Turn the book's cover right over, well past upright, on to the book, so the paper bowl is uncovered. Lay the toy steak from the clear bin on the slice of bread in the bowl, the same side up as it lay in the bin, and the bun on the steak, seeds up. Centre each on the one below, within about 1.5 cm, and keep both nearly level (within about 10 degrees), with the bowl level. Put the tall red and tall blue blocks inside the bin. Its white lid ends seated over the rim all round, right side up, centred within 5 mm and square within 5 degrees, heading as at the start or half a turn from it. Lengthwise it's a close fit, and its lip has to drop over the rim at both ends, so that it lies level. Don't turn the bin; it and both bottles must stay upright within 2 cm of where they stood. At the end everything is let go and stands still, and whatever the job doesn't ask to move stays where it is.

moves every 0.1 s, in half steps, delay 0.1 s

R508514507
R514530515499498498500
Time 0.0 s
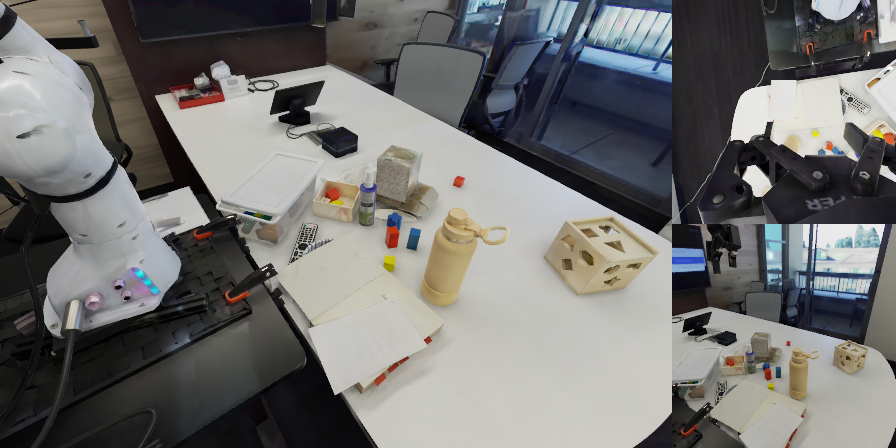C541 R498522374491595469457525587088e397455342

R517556525497496495492
R515578535496496493492
R510588538496496491494
R507594537495496489500
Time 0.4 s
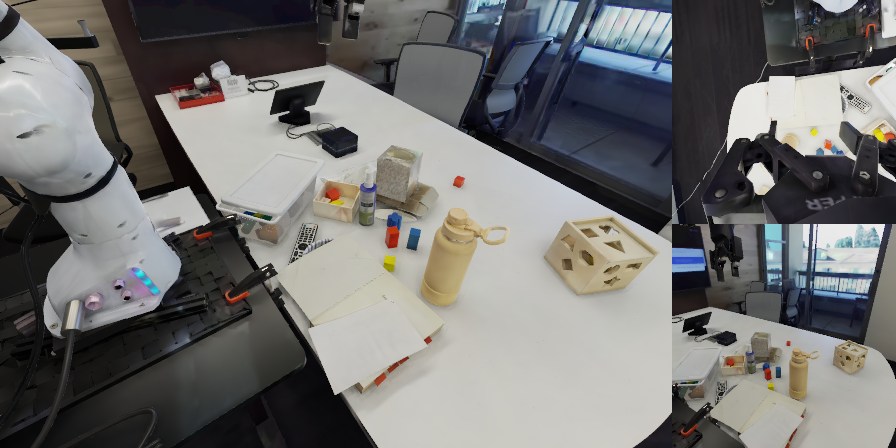C541 R500529377493595469455525586079e399455343

R505592533494494487500
R504592531494494487500
R504568522495496489500
R504570522496496488500
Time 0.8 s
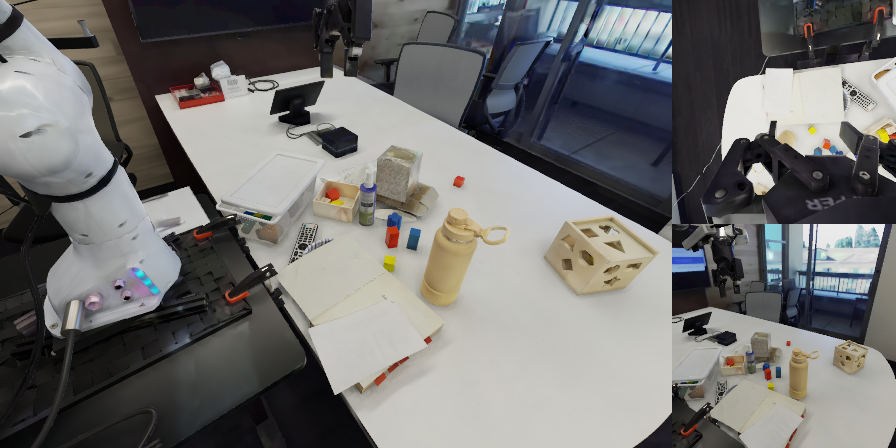C541 R500543383497594466453528584080e401455345

R508572525496496488500
R508582530496496488500
R505568524496496491500
R504572527495496489500
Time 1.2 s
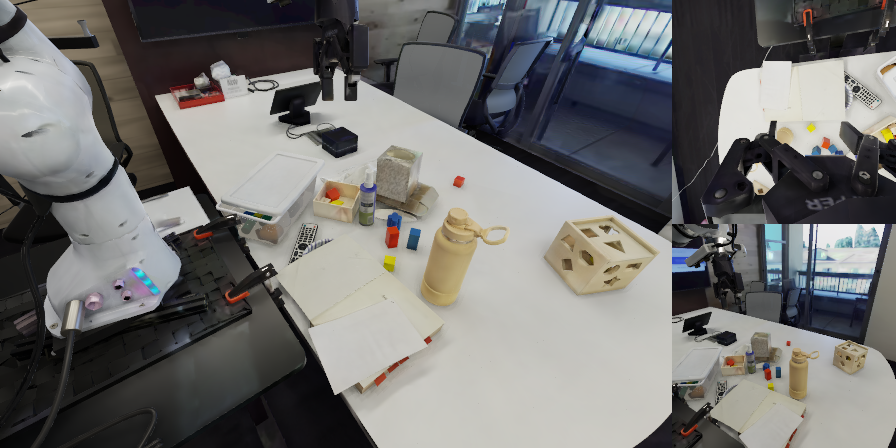C541 R501554387501594465453531582080e403455347

R507574528496496488500
R507584532496496487500
R505568524496496491500
R506570526496496491500
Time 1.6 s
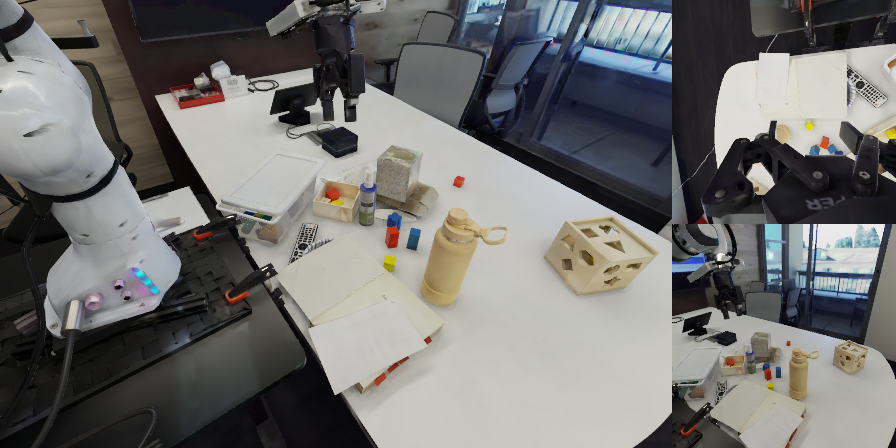C541 R501565391506593464452534581080e408455350

R508574530497496490500
R508584534496496488500
R504568527497496490500
R505572529497496490500
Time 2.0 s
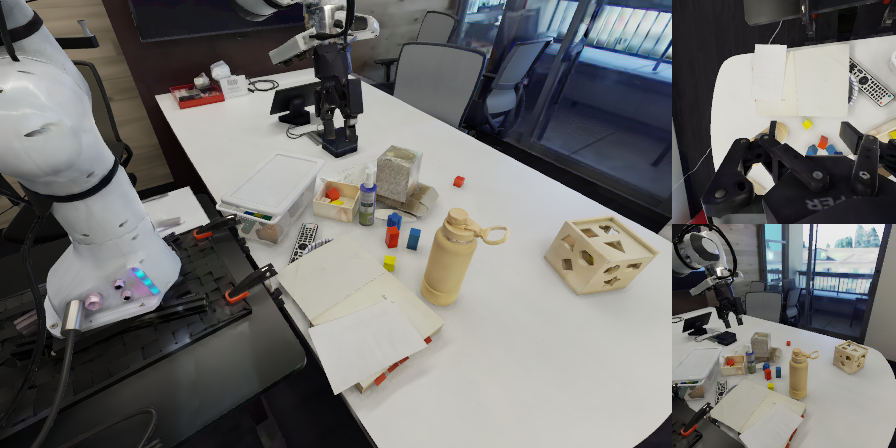C541 R502576395510592463451537579080e414455354

R507574532497496490500
R508584534496496488500
R505570529497496490500
R506574530498496492500
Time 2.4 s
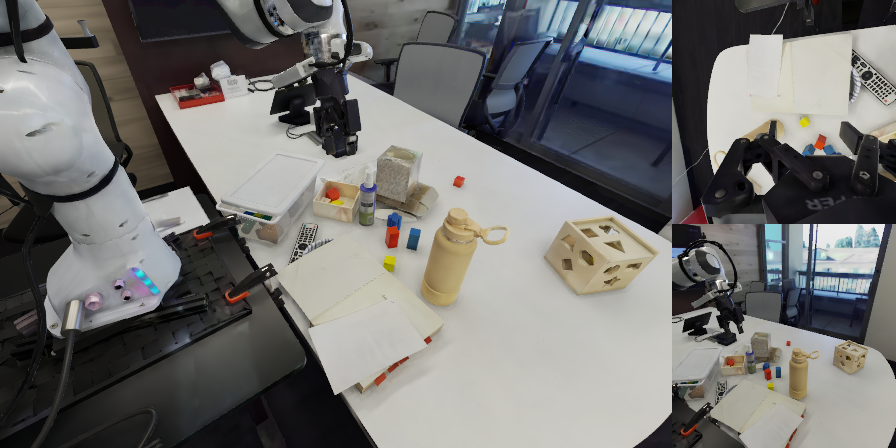C541 R502585399514591462451540577080e419456358

R507578532498496492500
R510584538497496490500
R508568534498498492500
R510572538498496492500
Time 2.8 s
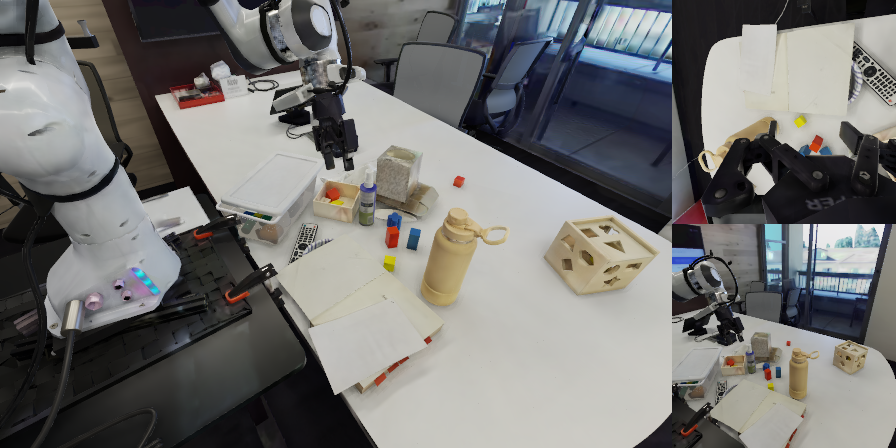C541 R502598403518590460450543575080e428460364

R516574541497496490500
R518584545497496490500
R514570538498498492500
R515576539498496492500
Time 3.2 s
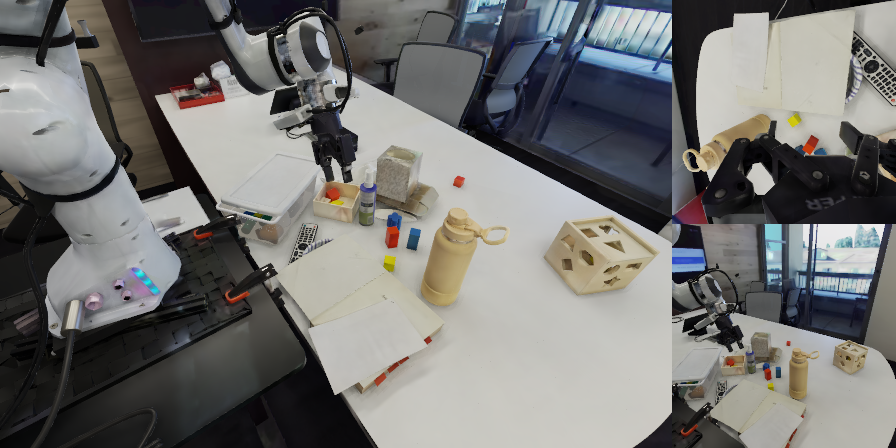C541 R502607406522589459450546573080e435463369

R520578539497496490500
R521586543499496489500
R518572536500496491500
R518576536500496491500
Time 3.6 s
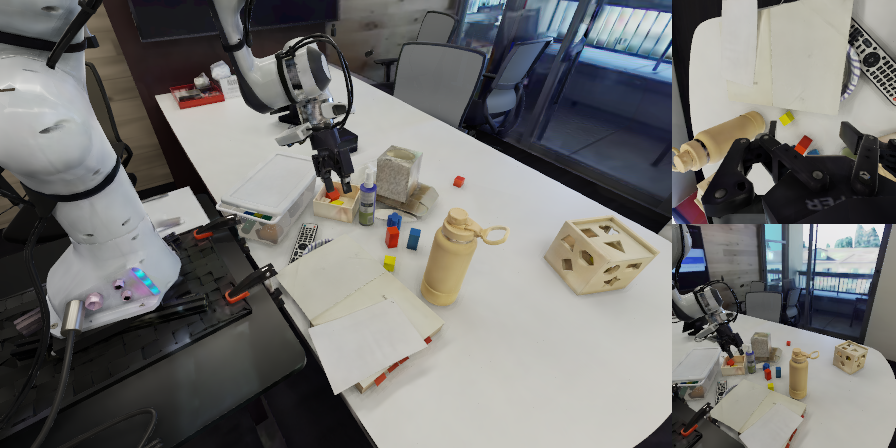C541 R502620411526587459449549571080e443470377

R521580537497496490500
R522588540499496489500
R521572534498498492500
R524576521499498494500
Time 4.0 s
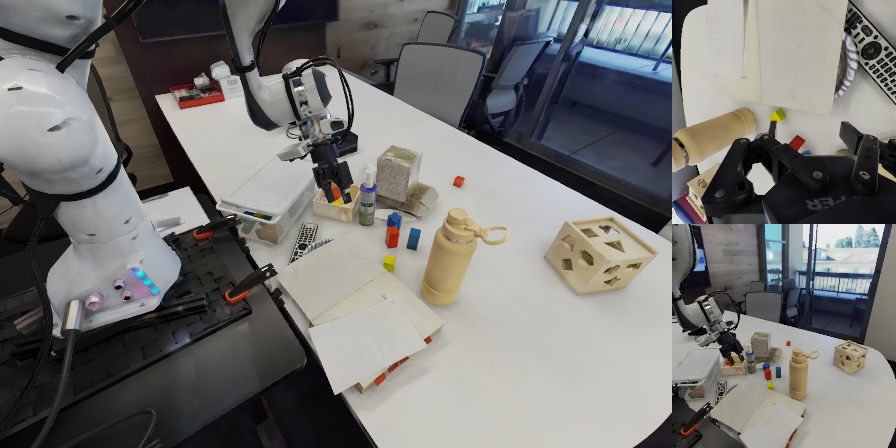C541 R503629415529586458449551570080e448476383

R527572509501498493500
R529568504501498493500
R525562501
R521552503
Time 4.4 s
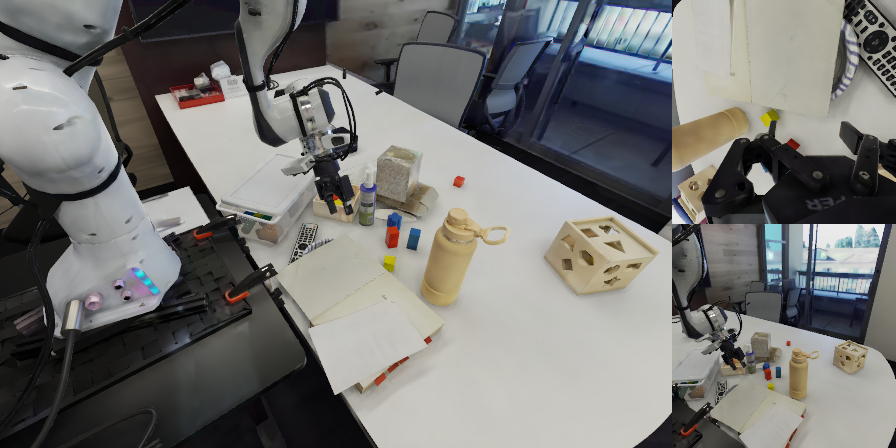C541 R505641415531585457450553568080e453484389

R520536508
R514528506
R513522504
R510520502
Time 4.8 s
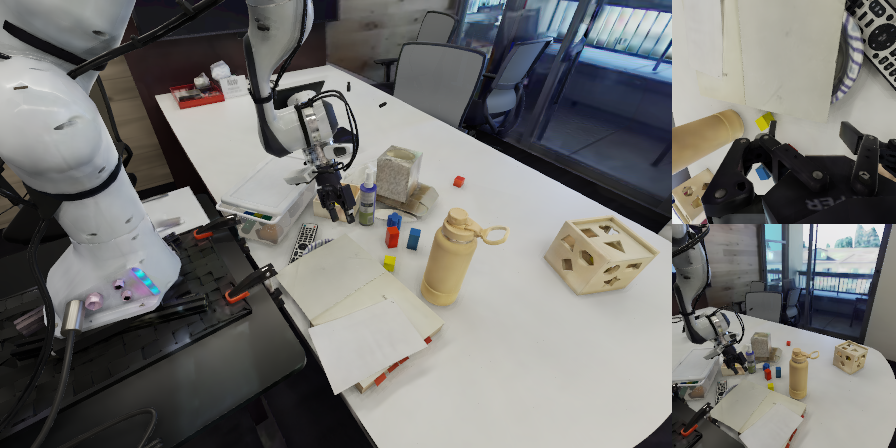C541 R506647415531585457450553568080e456489392

R509520500
R508520498
R508520498
R509516500
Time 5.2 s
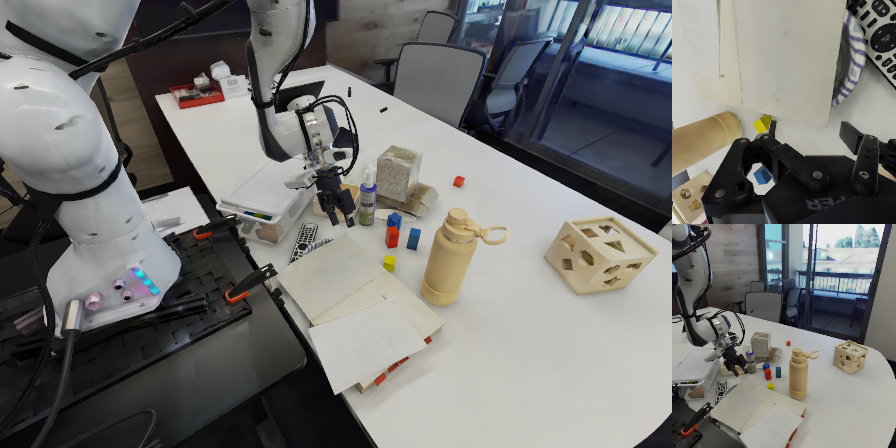C541 R505649413531585457450553568080e457491392

R510512502
R510506506
R510504506
R511502508
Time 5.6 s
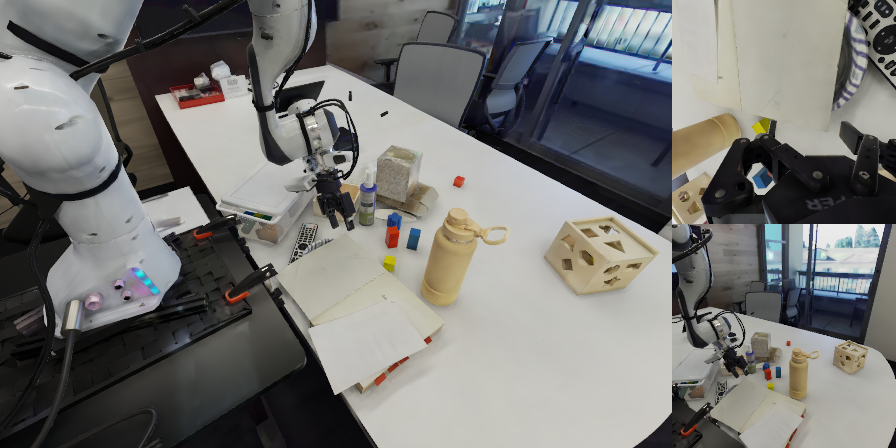C541 R505651413531585457450553568080e457492393

R510502506
R507502505
R504502504
hold
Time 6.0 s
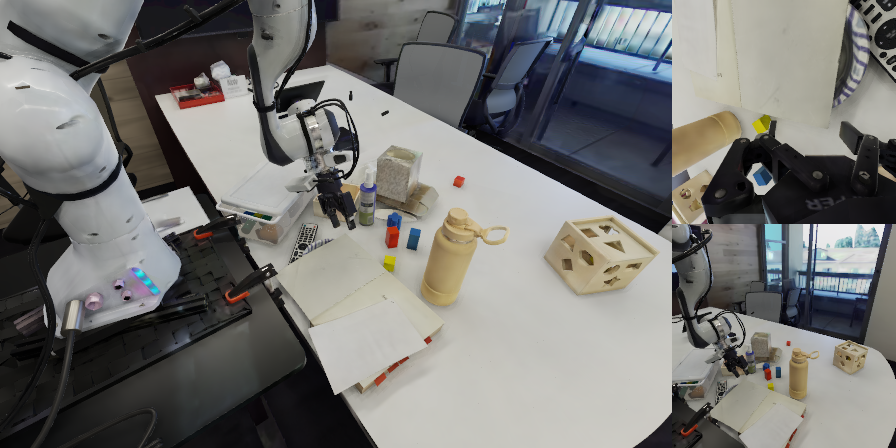C541 R506651413533585458450553569080e457492393

hold
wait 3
R512512496
R521522494
R530542485
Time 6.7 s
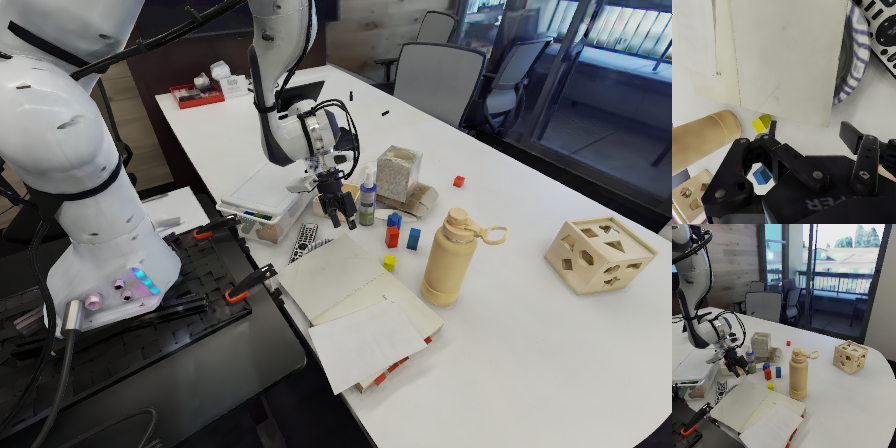C541 R507651414533585458450553569080e457493394

R536558478
R527562473
R517562471
R503530474
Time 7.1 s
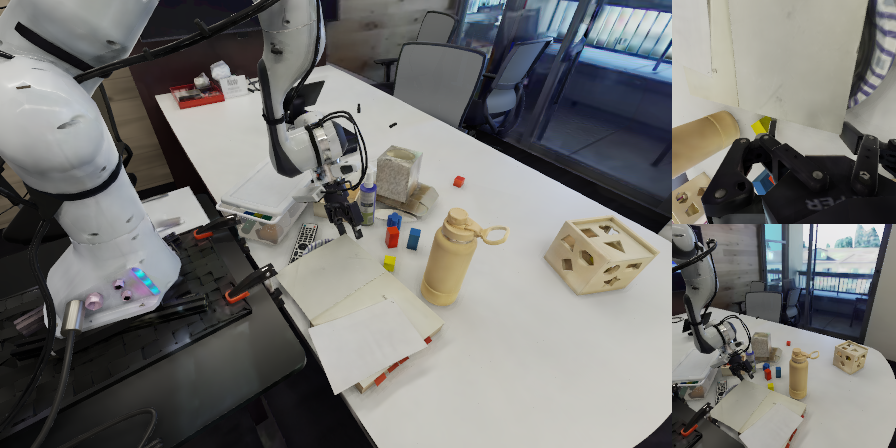C541 R512658410534584458450554568080e460498395

R494498479
R497450481504502503500
R499412480504502503500
R502378468508502507500
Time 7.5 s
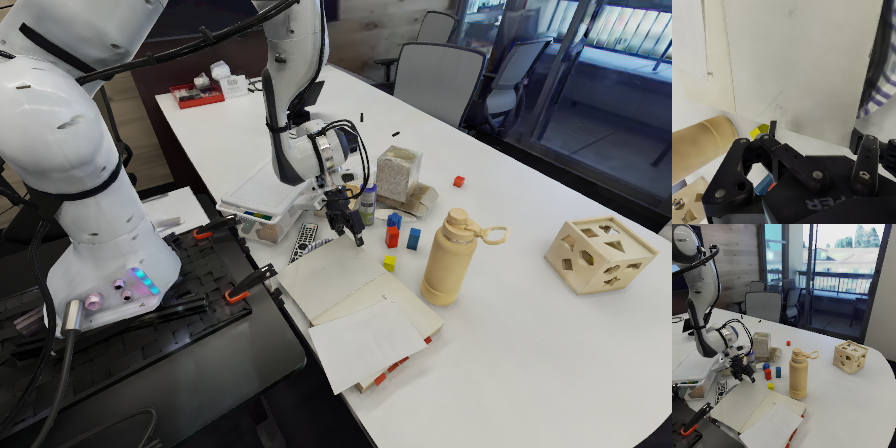C541 R512661408534584458450554568080e461500396

R503356452510502511500
R504346427513502516500
R502344410516500519500
R489384425513500518500
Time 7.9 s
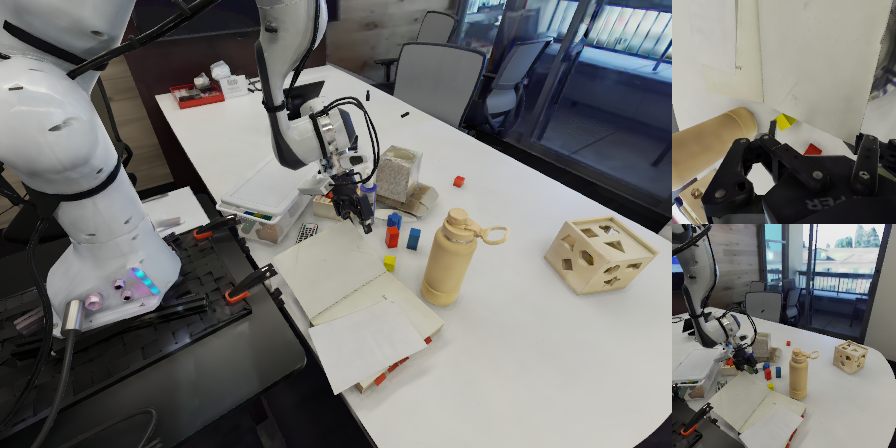C541 R517644404532587462450550571080e458487386

R488398412516500519500
R488408403520500521500
R494422398521498523500
R504430395522498522500
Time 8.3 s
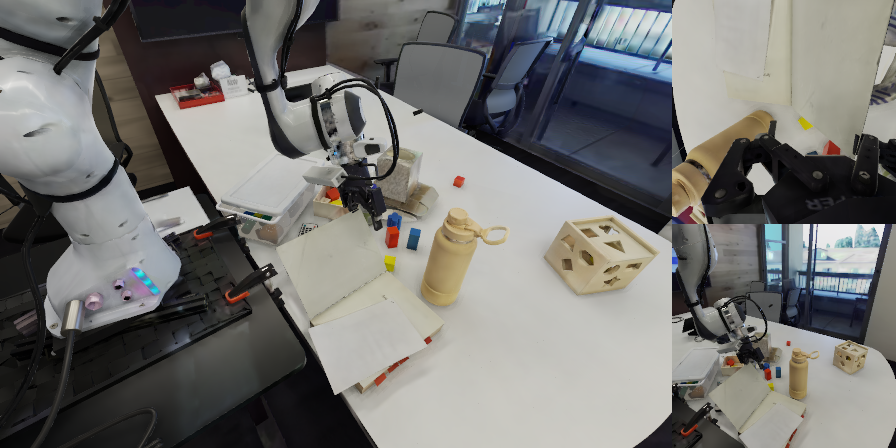C541 R520630392526592470447540575080e454475372

R508440400521498519500
R497456432516498514500
R500468437515496513500
R503476438516496514500
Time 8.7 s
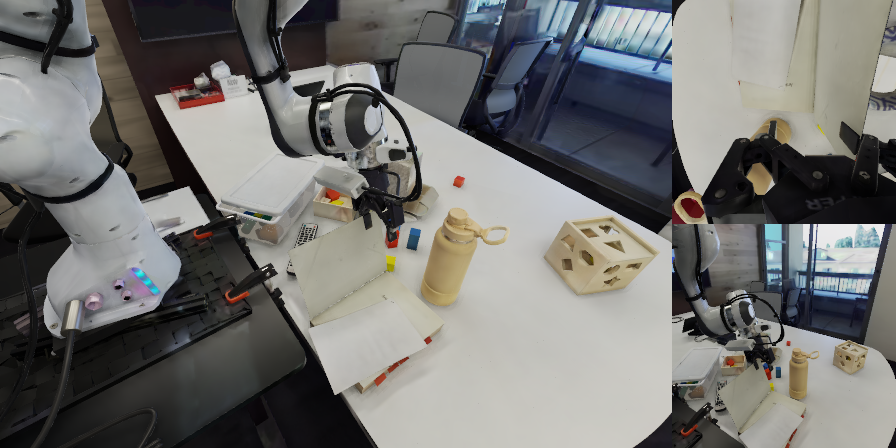C541 R525624379519596478445529578080e452470360

R513480428519496515500
R508482440515496513500
R517490436514496511500
R522496437514496511500
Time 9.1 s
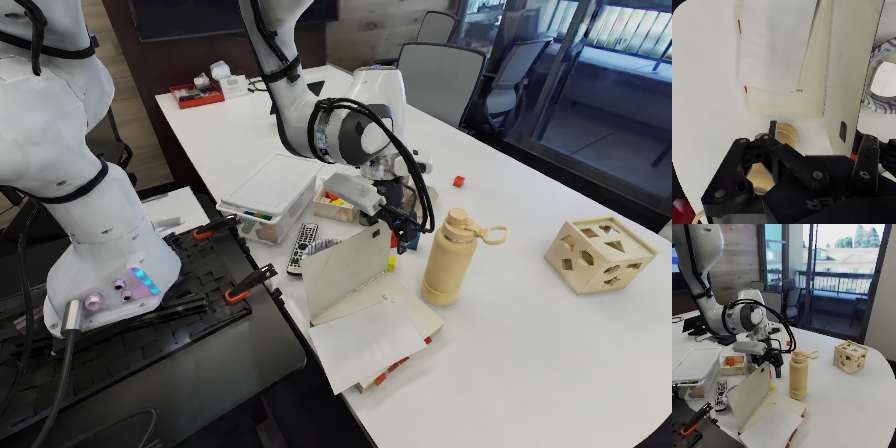C541 R528623368513598486443519580080e453470352

R534504434518496513500
R530506449514496511500
R536520446513496512500
R538534450513496513500
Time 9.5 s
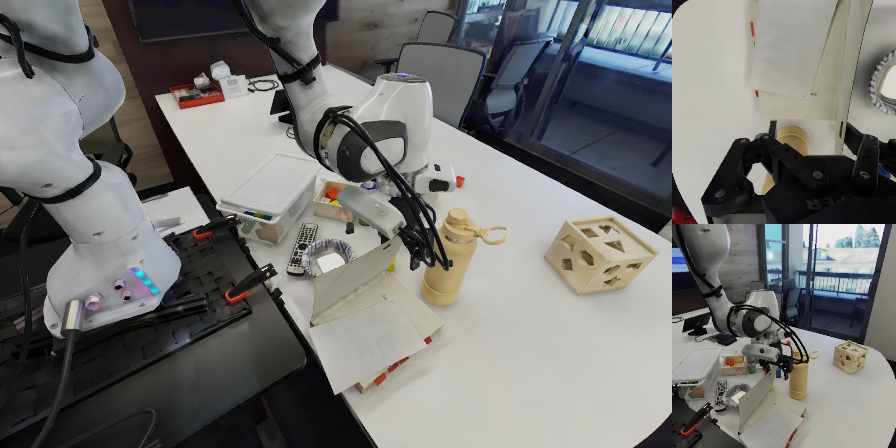C541 R533622359509599492442512581080e455471345

R544542445514498515500
R535536458512498514500
R538544459511498513500
R537552462513496512500
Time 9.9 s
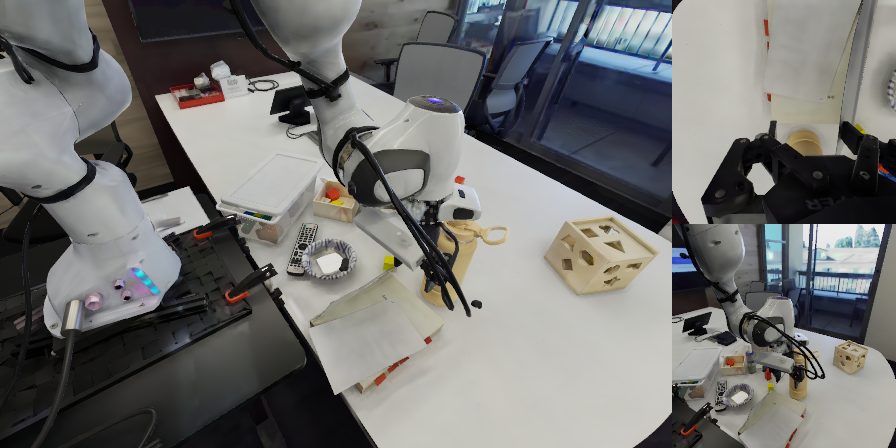C541 R539627350506600497442506581080e460476338

R540558460513496513500
R531548469513498512500
R532556471513498512500
R530564474513498512500
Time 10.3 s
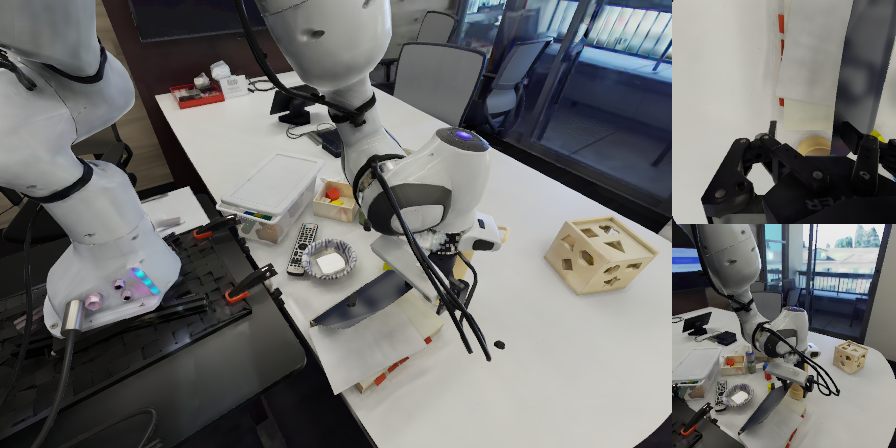C541 R544635343503600500442501581080e466484332

R530568476513498512500
R524554486512498510500
R520552490511498508500
R515544495510498506500
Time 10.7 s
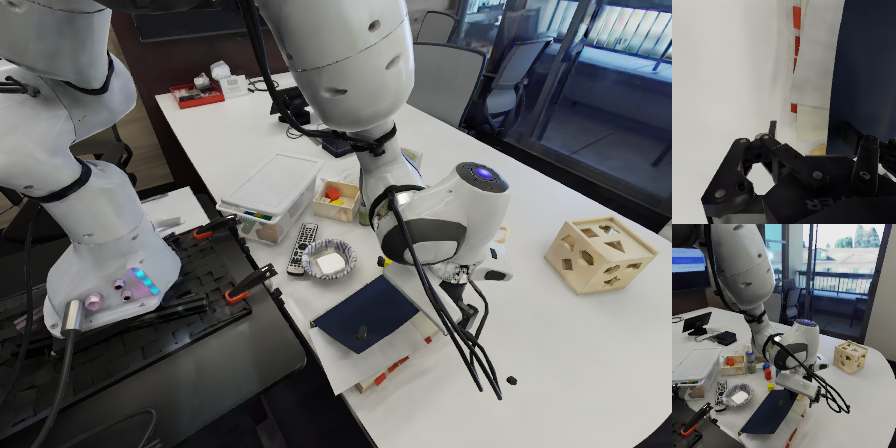C541 R547643339500600503442498581080e471491328

R512540496508498507500
R510534497508498507500
R508528498508498507500
R505522497507498505500
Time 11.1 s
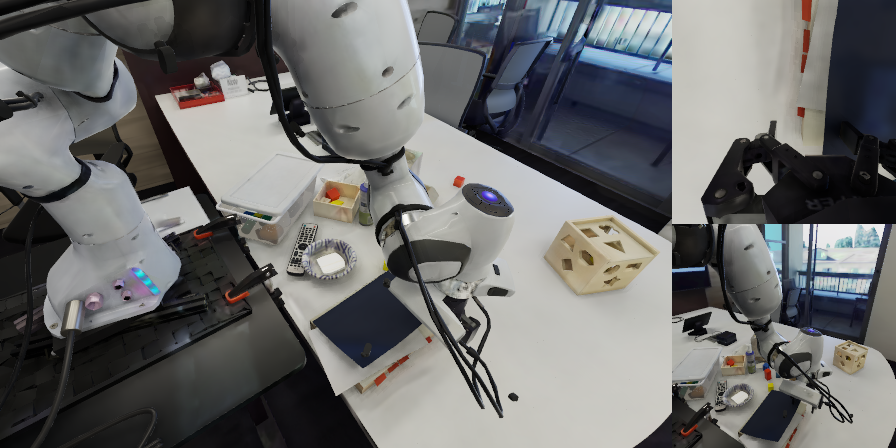C541 R550650337499600505442496581080e475498326

R499516498507498505500
R495514498505498506500
R492514497505498506500
R490514498505498506500
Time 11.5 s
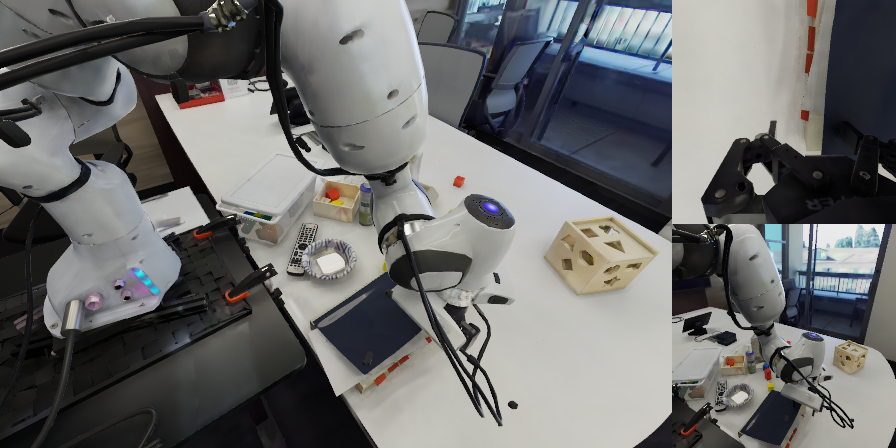C541 R550654337498600506442495581080e476501325

R492510497504498504500
R493504499506498504500
R496500500506498504500
R497498499505498502500
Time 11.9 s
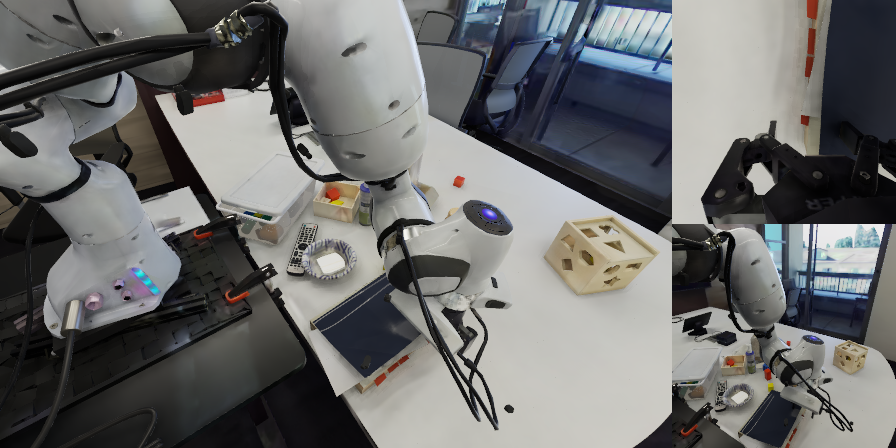C541 R549656337498600506442494581080e477503325

R498496501505498502500
R498496501505498502500
R498496501
R497496504
